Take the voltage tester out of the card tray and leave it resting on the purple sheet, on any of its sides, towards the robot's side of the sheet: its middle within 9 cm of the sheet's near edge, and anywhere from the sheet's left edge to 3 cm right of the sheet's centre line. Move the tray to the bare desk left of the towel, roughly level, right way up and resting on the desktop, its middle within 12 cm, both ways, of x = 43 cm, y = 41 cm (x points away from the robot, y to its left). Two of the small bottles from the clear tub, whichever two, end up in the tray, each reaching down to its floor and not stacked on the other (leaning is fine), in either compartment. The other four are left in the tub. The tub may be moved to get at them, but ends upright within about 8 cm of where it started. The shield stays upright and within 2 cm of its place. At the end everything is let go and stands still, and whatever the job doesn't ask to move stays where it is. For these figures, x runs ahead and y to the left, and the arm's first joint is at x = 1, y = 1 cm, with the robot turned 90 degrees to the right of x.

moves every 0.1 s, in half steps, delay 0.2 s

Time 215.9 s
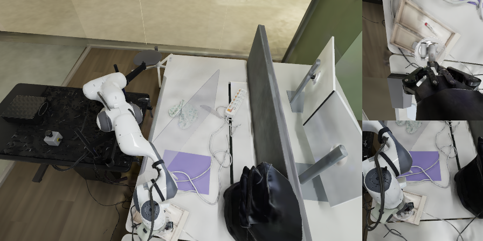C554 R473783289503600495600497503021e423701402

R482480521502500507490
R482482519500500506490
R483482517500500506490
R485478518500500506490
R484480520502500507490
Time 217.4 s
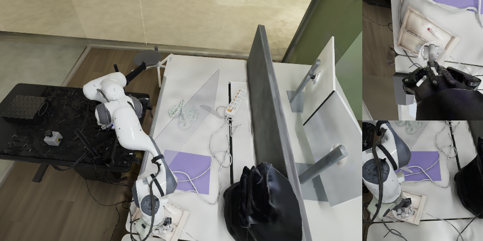C554 R470780292500600495600501503021e424692405

R502498494
R502498494
R501500496
R500502496
R499504497
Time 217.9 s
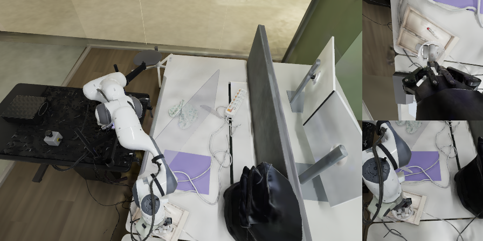C554 R471779292500600495600500504021e424692405

R499504497
R500504500
R500504500
hold
hold
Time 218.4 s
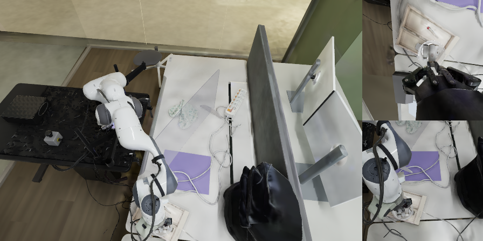C554 R471780292500600494600501504021e424692405

hold
hold
hold
hold
hold
hold
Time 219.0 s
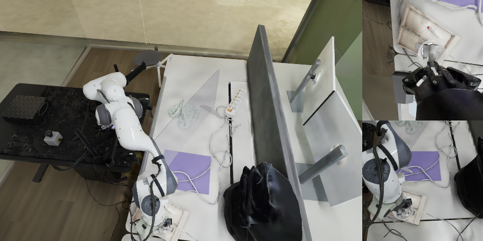C554 R470780291500600494600501504021e424693404

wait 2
R494500504501490498490
R488500508501480498490
R471502521499454497490
R456504533497432497490
R445504545498416495490
R437500560498406495490
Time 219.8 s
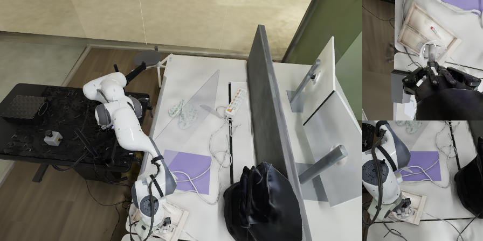C554 R467781291501600494597501525021e422689405

R433496569498400495490
R433496575496396494490
R438504573496402494490
R445510571496410494490
R464534557495432496490
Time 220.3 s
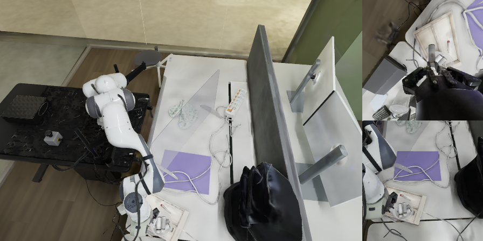C554 R455783298506600496566499575021e415678407

R479554544495452496490
R493568529494472498490
R502576518494484498490
R505574508494490498490
R504572501494492498490
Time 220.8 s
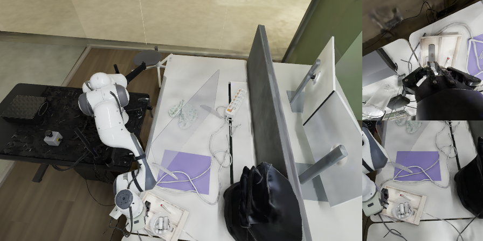C554 R451792303508600498547498588021e411675406

R503564499494494498490
R501556496494494498490
R502544494493496497490
R502536494493496497490
R501532496494496498490
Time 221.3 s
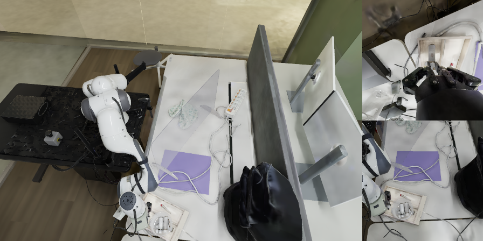C554 R451804305508600498546498589021e412680404

R501536496494496498490
R499538497494496498490
R499540497494496498490
R498538499494496498490
R496536499494496498490
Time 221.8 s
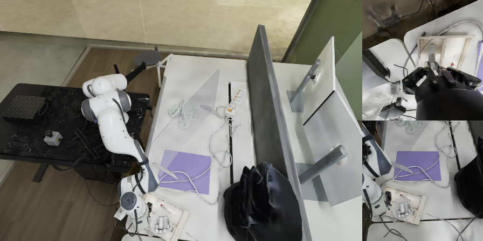C554 R452805304508600498545498589021e412681404

R494534500
R494532500
R494532500
R494532500
R493532502
R493532502
R493526502496496499514
R493520502496496499505
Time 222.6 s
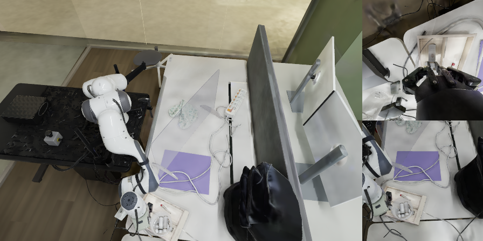C554 R452805304509600497545499589021e412681404

R493516502496496499510
R494510500496496499505
R496494499496496499500
R499482497494496498500
R503454499494496498500
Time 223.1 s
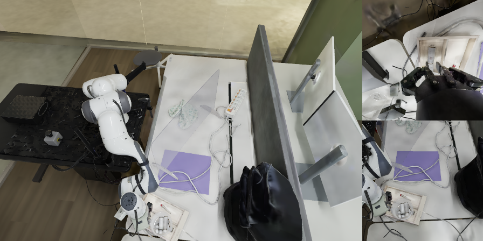C554 R451807305508600498546498589031e412681404

R504426501496496499500
R513396505
R522376515
R552386526497496507500
R581404535498496512500
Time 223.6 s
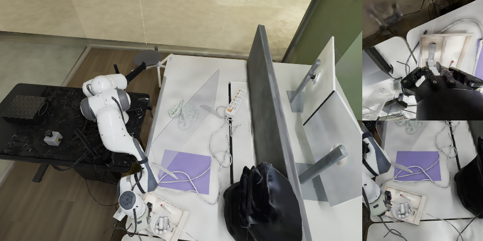C554 R453796302510599496545499589031e413678406

R610444541496496518495
R626476541493496523495
R604496530494496521495
R577508516494498517500
R537510499496500511500
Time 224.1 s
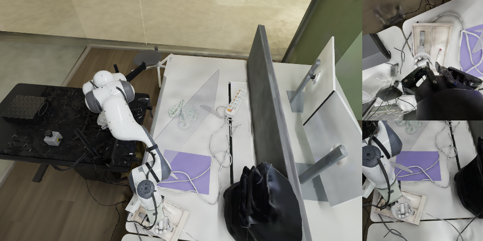C554 R473783309501600494541505591026e419674411

R507510488497502507500
R492508486
R493504489
R498502495
hold
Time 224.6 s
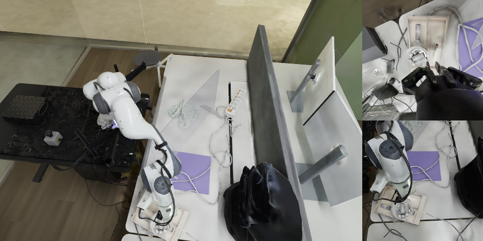C554 R477784309497600493541508591026e424677412

hold
hold
hold
hold
hold
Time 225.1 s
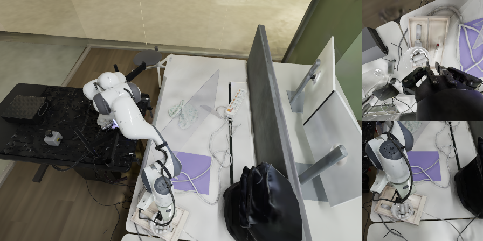C554 R478784309496600493541508591026e424677412

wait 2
R498508499
R500516500
R498534499
R499548497
R502552494
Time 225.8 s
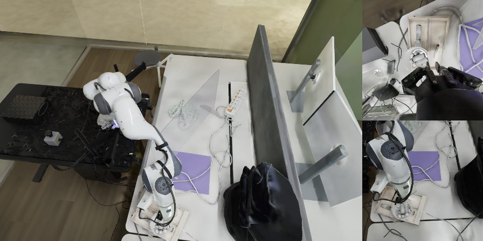C554 R477786310495600494541508591026e425679412

R504552491
R506538489495500496500
R506526489495500496500
R506512489495500496500
R506502489
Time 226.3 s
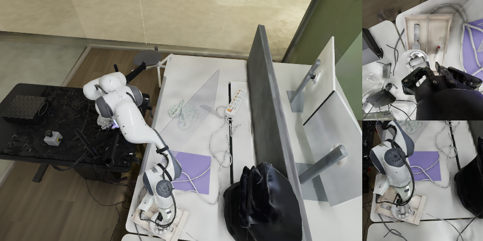C554 R476794310494600494541508591026e426682410

R506500489
R505500491
R505500491497500497474
R504502495497500497474
R501502496499500497476
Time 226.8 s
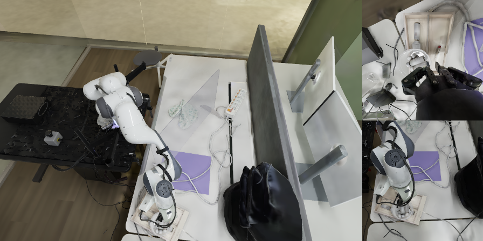C554 R477794309495600493541509591019e426682410

R500502500499500497485
R499502502501500498495
hold
hold
hold
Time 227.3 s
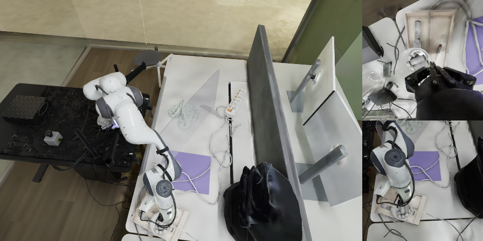C554 R477794309496600492541509591003e426682410

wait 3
R499500504
R499494504
R499488504
R507474511
R513460516
R541456539
R569454562
R594458585
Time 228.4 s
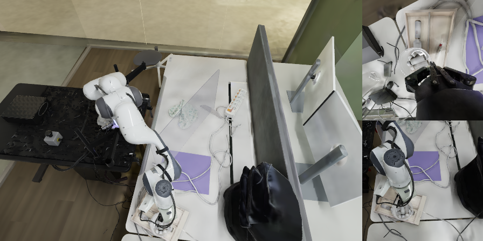C554 R479793309497600492541509591003e427682411

R610464599
R614470607
R610472605500502506497
R603474601500502506497
R598472597500502506497
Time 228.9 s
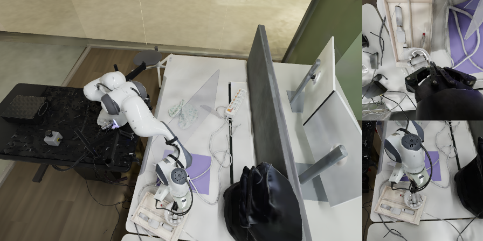C554 R503791327499600492541507591003e433680417

R587474586499502508497
R578476576499502508497
R552484549499502508497
R531494526499502508497
R509504504499502508497
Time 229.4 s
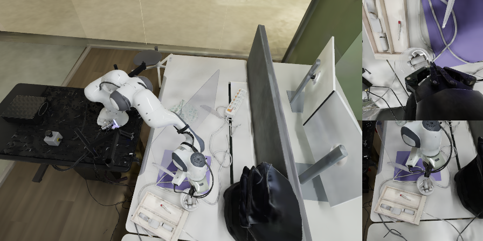C554 R519792343499600493541507591003e440680423

R501514492500502506497
R499518487498500506497
R502520484
R505516476
R509514471
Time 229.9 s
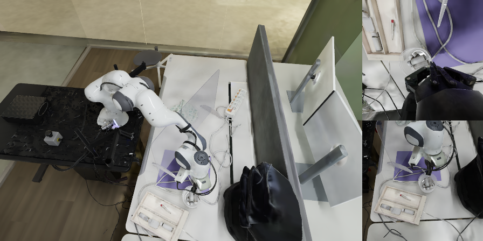C554 R519797344498600494541506591003e441682423

R509512471
R510510474
R510510478
R511510481
R512512485
